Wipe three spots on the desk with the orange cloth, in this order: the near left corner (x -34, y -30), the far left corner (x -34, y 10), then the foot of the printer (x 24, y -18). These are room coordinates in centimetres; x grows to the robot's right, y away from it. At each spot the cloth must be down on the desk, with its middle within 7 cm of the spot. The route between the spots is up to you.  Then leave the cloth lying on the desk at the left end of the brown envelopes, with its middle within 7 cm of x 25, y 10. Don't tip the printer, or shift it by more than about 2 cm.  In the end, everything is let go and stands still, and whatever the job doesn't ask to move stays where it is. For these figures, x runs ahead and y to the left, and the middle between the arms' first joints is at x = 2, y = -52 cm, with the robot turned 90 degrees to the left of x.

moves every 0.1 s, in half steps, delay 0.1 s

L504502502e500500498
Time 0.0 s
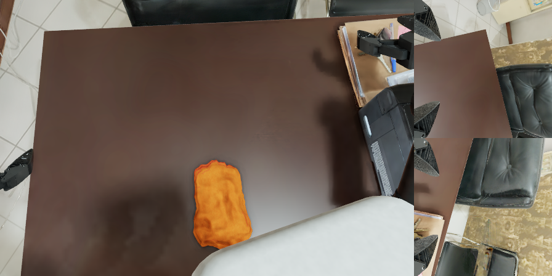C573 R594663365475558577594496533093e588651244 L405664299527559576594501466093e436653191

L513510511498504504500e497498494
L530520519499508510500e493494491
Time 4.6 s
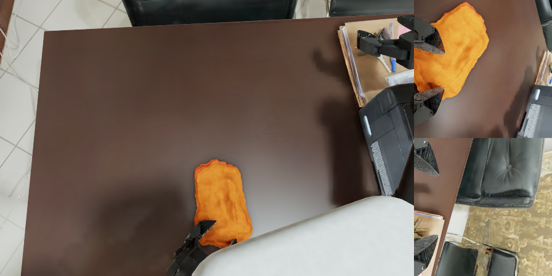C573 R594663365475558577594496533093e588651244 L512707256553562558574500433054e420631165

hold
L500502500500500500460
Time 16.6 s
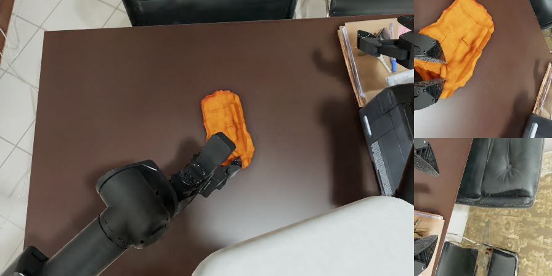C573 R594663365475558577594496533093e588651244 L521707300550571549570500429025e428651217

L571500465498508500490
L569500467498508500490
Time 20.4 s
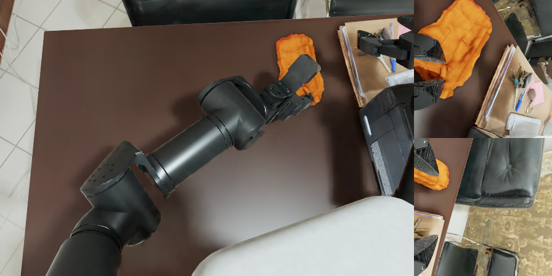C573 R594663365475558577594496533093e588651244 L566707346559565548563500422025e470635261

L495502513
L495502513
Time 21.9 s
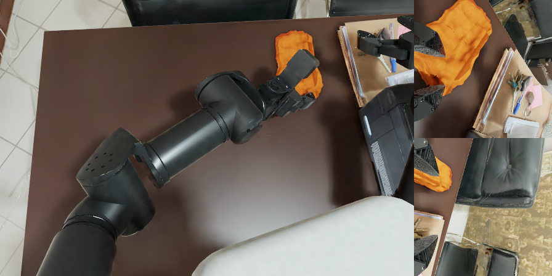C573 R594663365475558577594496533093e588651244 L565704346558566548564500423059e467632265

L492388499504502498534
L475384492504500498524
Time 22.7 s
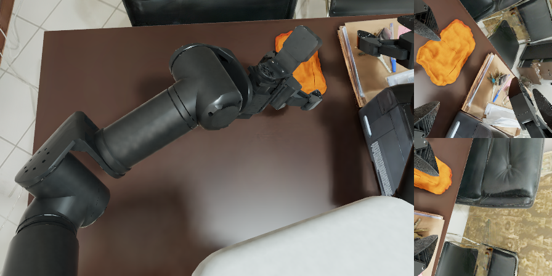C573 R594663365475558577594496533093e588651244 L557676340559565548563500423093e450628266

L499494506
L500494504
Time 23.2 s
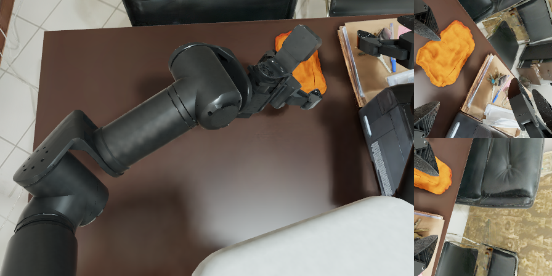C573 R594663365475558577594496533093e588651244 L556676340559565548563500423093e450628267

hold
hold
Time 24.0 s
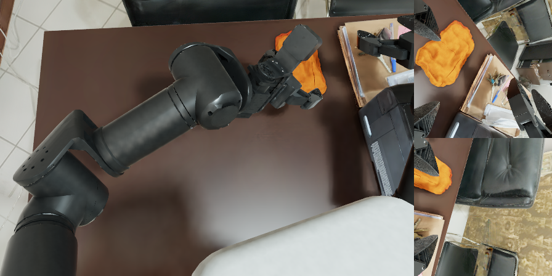C573 R594663365475558577594496533093e588651244 L556676340559565548563500423093e450628267

hold
hold
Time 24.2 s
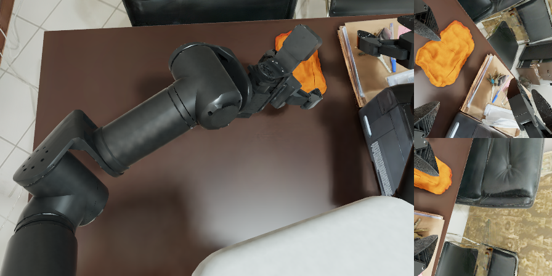C573 R594663365475558577594496533093e588651244 L556676340559565548563500423093e450628267

hold
hold
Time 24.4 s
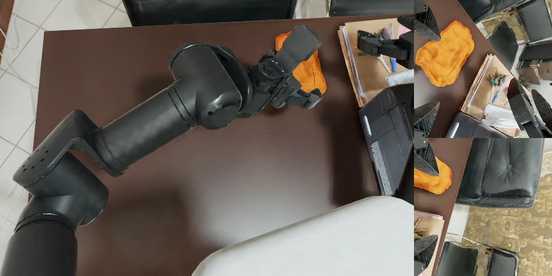C573 R594663365475558577594496533093e588651244 L556676340559565548563500423093e450628267

done
